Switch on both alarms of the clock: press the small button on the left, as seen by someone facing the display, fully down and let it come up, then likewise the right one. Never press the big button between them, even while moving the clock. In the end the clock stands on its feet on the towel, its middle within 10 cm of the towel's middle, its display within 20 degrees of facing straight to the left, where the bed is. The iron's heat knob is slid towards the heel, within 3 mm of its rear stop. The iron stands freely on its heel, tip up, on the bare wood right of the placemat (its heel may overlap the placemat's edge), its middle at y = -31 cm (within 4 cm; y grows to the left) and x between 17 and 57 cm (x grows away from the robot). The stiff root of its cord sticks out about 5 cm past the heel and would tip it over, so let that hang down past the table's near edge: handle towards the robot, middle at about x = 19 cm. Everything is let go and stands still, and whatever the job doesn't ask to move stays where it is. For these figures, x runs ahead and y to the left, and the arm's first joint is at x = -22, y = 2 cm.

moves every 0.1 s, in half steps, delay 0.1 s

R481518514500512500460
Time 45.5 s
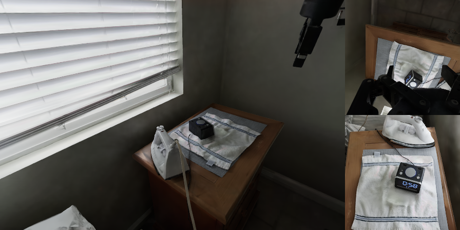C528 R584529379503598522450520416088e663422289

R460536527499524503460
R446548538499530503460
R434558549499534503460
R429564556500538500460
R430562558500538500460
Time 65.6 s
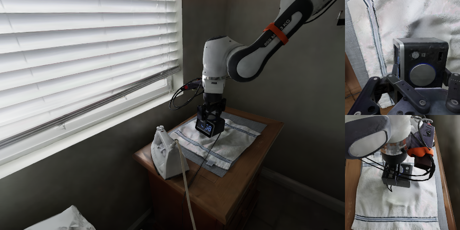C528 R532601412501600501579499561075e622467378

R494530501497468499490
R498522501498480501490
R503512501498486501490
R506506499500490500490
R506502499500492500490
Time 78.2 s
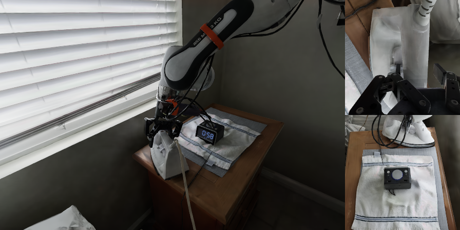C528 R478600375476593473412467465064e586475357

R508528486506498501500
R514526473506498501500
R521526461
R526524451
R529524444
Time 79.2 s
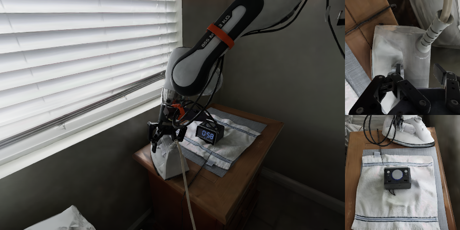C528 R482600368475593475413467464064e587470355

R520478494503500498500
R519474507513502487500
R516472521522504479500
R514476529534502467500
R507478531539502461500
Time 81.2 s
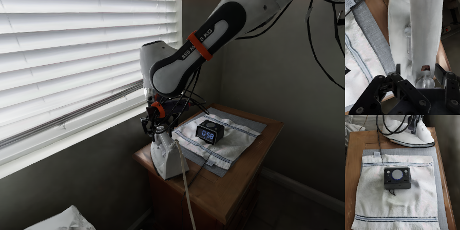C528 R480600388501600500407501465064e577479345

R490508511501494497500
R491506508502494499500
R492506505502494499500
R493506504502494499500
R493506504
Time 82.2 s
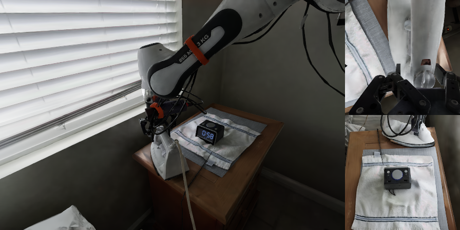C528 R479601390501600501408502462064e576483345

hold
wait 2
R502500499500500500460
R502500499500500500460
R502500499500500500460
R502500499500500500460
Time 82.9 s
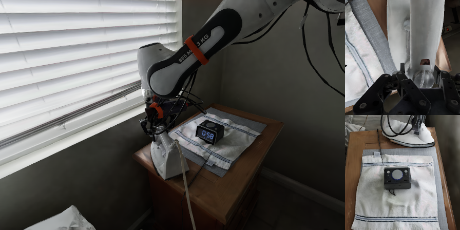C528 R478601390501600501408502462047e576483345

R503500498500500500460
R503500498500500500460
R502500499500500500460
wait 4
R509458480515502505490
R516416462531502511490
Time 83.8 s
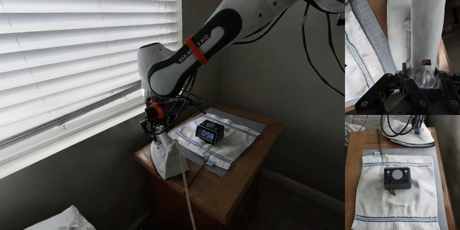C528 R478601390501600502408502462043e576482344

R526380439544504517490
R534352419550506520490
R541372434536506515490
R560372427533506515490
R566372428535504518490
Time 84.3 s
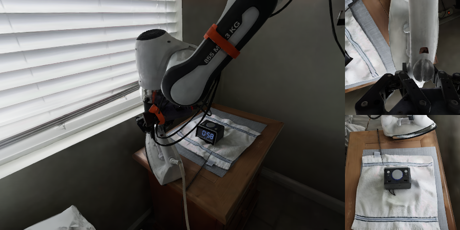C528 R478588379493596526408504462043e577463330

R564368432537498522490
R559362425533490522490
R551366442520476521490
R545372462509464518490
R540380484502454515490
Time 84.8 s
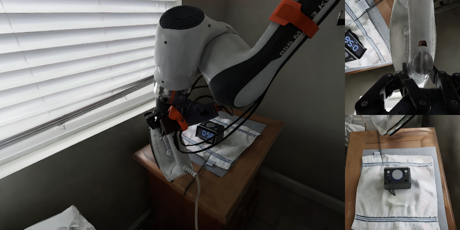C528 R487573367483588544411506455043e586446314

R537382498500450514490
R536386505500448512490
R536388505500448512490
R548398520503458512490
R558408532503466512490
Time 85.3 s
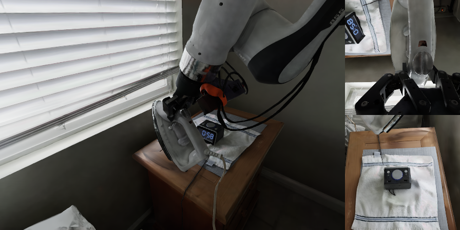C528 R495561366468587537428503431043e598435316

R548420531503478512490
R550430542503486512490
R551436548504492514490
R555438558505494516490
R540440548504496514490
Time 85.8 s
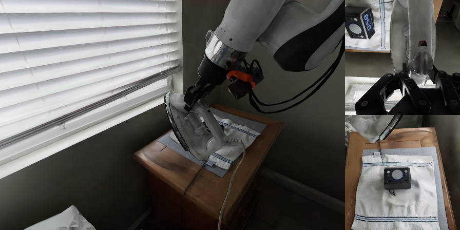C528 R508557373463587534436503423043e607429320

R541440550504498514490
R540440548503500517490
R547440556504500518490
R532440548503500517490
R535442551504502514490
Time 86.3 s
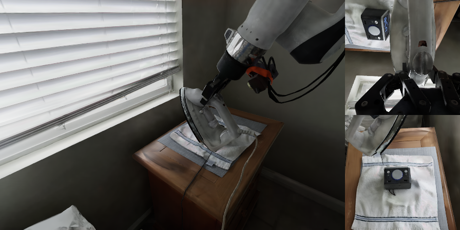C528 R521557382461585535437503423043e611428321

R534444554505500516490
R540444560505500516490e463510433
R526444552506500517490e460512433
R527448561508500516490e453514437
R529450569512498516490
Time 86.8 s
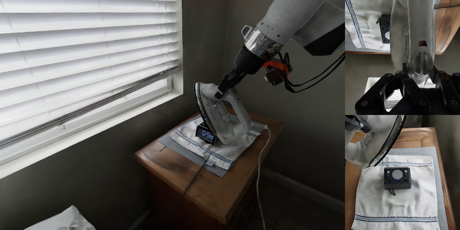C528 R534556389460585535435500424043e610428319

R536450579514498515490
R524454572511498514490e499502506
R525454574511498514490e515494524
R528450575511496517490
R536448579511496517490
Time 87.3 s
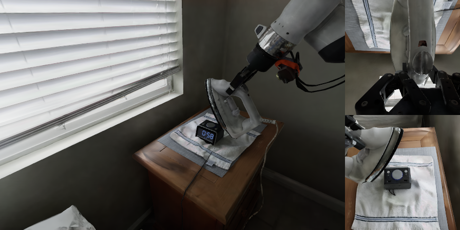C528 R546556397459583538434502425043e605430315

R526448571511496517490e539486547
R529450576511498517490e544486551
R530448578511498517490
R537442581510496520490
R524438572512496519490
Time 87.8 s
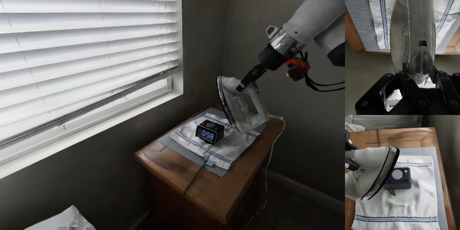C528 R557557406458582539434502425043e607430323

R528438575512496519490
R531436575513496520490e591478559
R538434583513496520490
R527428577516498521490
R533428586518498522490
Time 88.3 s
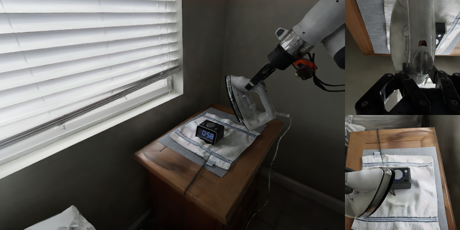C528 R569559414456581538434500425043e615430335

R532434589520498521490
R542442594521500522490
R535440586521500518490e606496545
R545450594522502519490e625506556
R550460603524502520490
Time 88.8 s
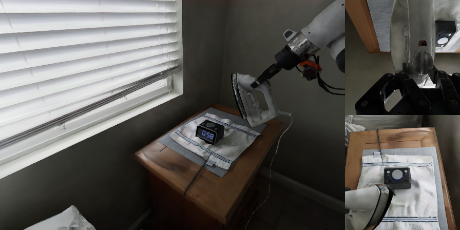C528 R576560422451578539435497424043e630431347

R558474608524504520490e662538573
R546478592522504517490e634536560
R548494595522504519490e656562572
R548504600524504523490e675586577
R547510601525506525490
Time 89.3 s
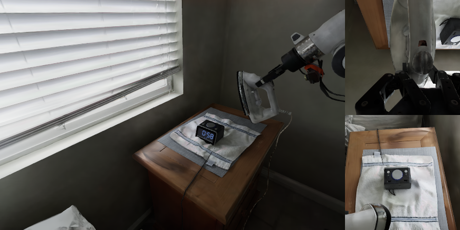C528 R585562431446572543436499423043e651436357

R535504594524506523490
R525500593521506522490
R517492591523506521490
R514486590522508519490
R514480586521508518490
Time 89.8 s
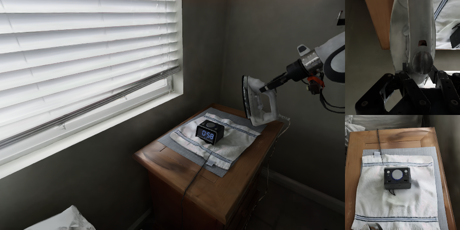C528 R593571437441566546437498422043e675451366

R515476580520510516490
R513472574518508514490
R510468569520508513490
R510464565519508512490
R510464562517508513490e548546498
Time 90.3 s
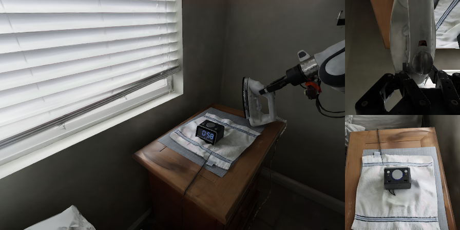C528 R595575442438562548437497423043e682461369

R513464563517508513490e550548497
R512464561516508511490
R513466558515508509490
R511464555513508509490
R507462552511508507490
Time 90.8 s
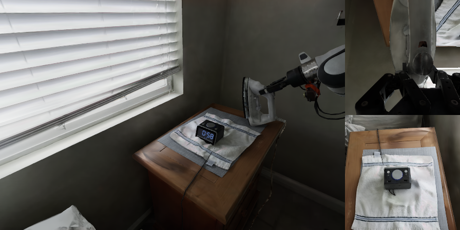C528 R596576444436559550437498422043e688466369

R509462551510508505490
R509462549512508504490
R509466544509508504490
R506474529508506505490
R502484515507504503490
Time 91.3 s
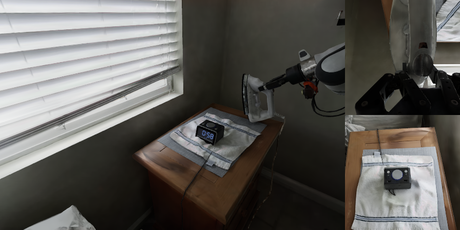C528 R597573449437556553435499424043e689467369

R499490506
R498496501
hold
hold
R501496502
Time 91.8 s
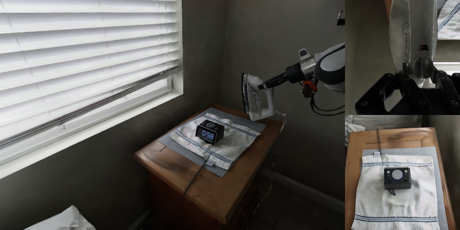C528 R597572450436555554435500424043e689468369

R501494502
R502494503
R502494503
R509506499
R517520497
R524532492502502499490
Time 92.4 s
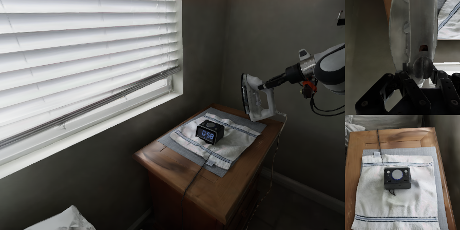C528 R596572449436555554435499424043e690469369

R528538492
R524538492e531544497
R521538492e532550499
R525548487
R529558482
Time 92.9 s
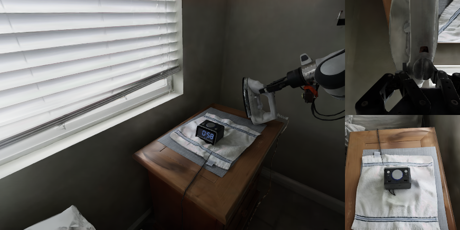C528 R598576448436554555434500424043e692473369

R542558469500500500490
R556558458e573564462
R573562440501498502490e597576439
R586566427502498503490
R593572416502498503490
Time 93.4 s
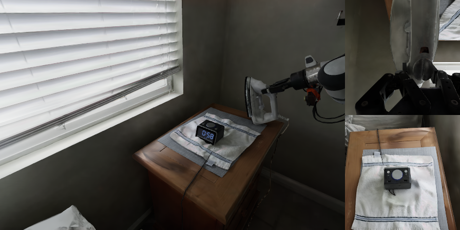C528 R601576447435549558434501425043e699479366

R588578414499498503490
R568578424e588586407
R555580433493496500490e575586408
R542580438493494500490
R526580439491490501490
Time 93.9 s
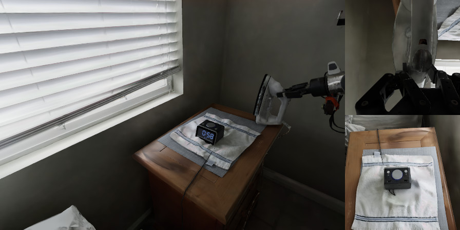C528 R616578439436542564430503428042e714490351

R511578439488486500490
R498574440486484500490
R493572443485482498490e528548443
R490570443485480498490e525544442
R490570443485480498490
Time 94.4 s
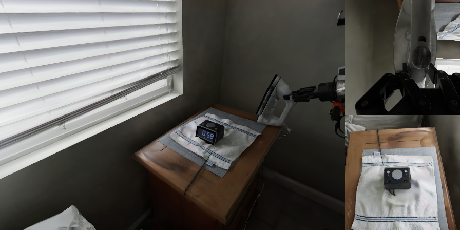C528 R622580437437538568428504431042e720498342

R489570441486480500490
R487568442486480500490
R482564445486480500490
R477564448485480498490
R474564450485480498490
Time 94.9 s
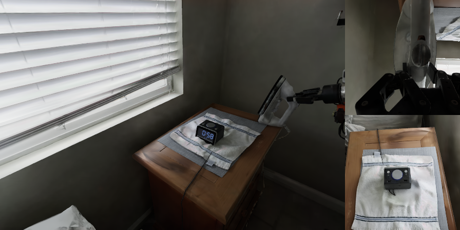C528 R624581435437537568428504431042e723503335

R474564450483480496490
R474564450483480496490
R474564450483480496490
R474564450483480496490
R474564450483480496490
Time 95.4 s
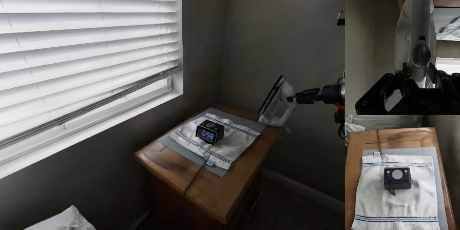C528 R624581435436537568428504430042e723504334

R474564450483482496490
R474564450482482497490
R474564450482482497490
R474564450482482497490
R471550457486486497490
R468536461490492499490
R466524465494496499490
R464510468498500501490
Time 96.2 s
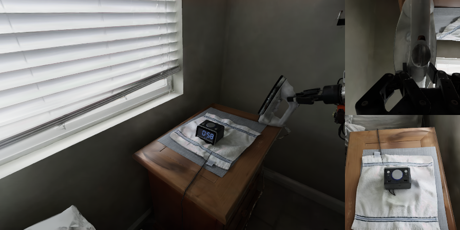C528 R625581435437536569428505431042e723504334

R459508469e496510509
R463508471497494499490e498510504
R464510473496494500490
R467510474496492500490
R467510474496492500490
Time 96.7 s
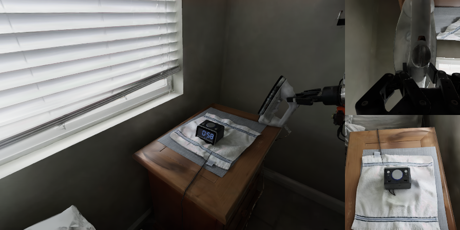C528 R624581434439535571426506433042e723505336

R467510474494492501490
R468510475494492501490
R472510478494492501490
R477510482494492501490
R477510482494492501490
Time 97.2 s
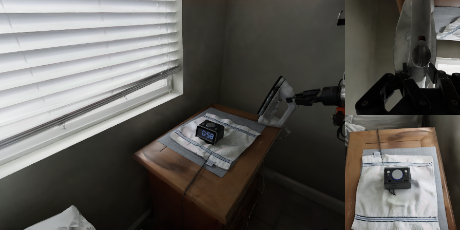C528 R623581433439535571426506433042e723505336

R478510483494492501490
R478510483494492501490
R483510487496494500490
R485510491496494500490
R487510491496494500540
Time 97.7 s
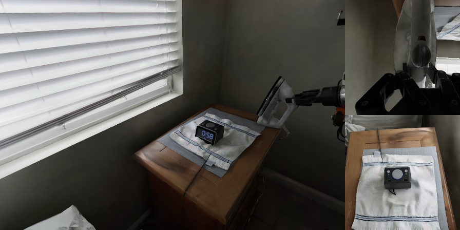C528 R621581432438536570427505432042e722505336

R491510494497496499540
R492510495497496499540
R500506500499498498540
R508502505500500500534
R513500509502502499525
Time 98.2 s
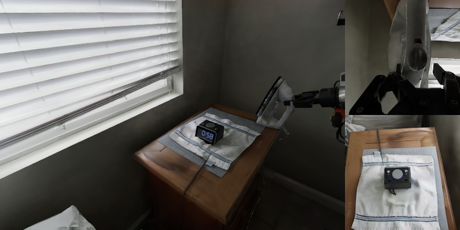C528 R618582430435537567429503430068e722505336

R515498509502504499515
R515498509502504499506
R514498508
R511496507
R508494505
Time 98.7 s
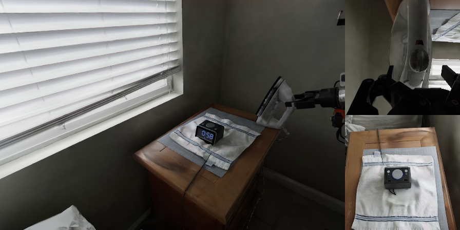C528 R619583430436537567429504430088e722505336

R504494502
R501494502
R501494502
R500496500
R511466495493496497500
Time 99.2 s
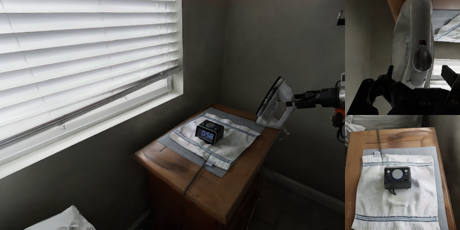C528 R620583431437537568428504431088e722504336

R523438488489494493500
R535414480481490488500
R540408466475484483500
R544410454470482479500
R547416447467484478500
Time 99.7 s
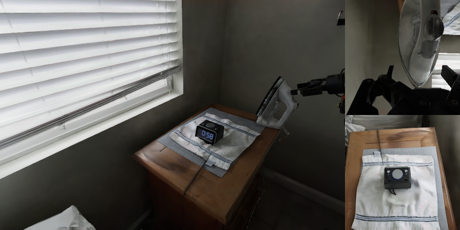C528 R624569433436539566430503429088e723491331

R535452450472488482500
R522484456479492485500
R509508466485496491500
R498512478490498495500
R497508488493498497500
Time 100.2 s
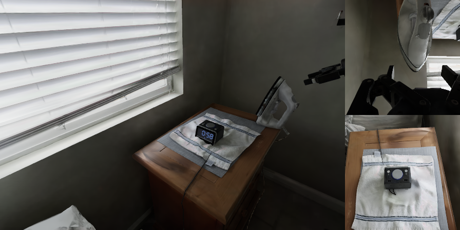C528 R629559428436550558434501425088e721471320

R499508491493498497500
R501506494495498496500
R502502496
hold
hold
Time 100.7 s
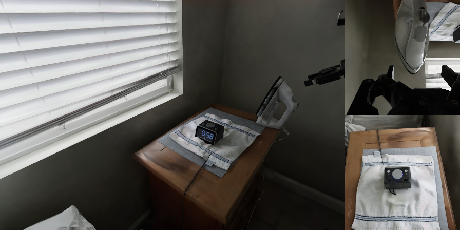C528 R629560427436553556434500425088e721469320

hold
hold
hold
hold
hold
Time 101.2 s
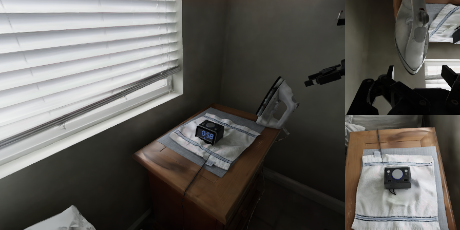C528 R629560427436554555434500424088e720468320

hold
hold
hold
hold
hold
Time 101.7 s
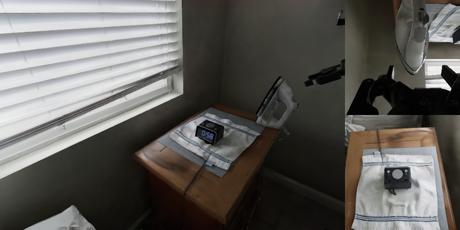C528 R629560427436554555434500424088e720468320

hold
hold
hold
hold
hold
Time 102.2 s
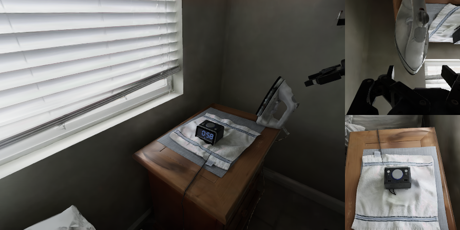C528 R629560427436554555434500424088e720468320

done
